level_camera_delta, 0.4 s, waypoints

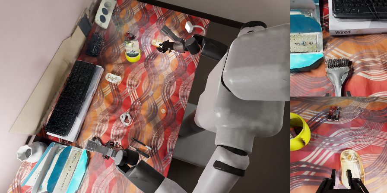R 91 997 650, -61 68 41, 55 0 83, 24. L -218 998 21, -53 83 16, 31 1 95, 38. Camera 1025, 0 95 30, 100 0 0

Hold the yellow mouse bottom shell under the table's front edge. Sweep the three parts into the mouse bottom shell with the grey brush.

R492508505500500500499 L500507500500500500500
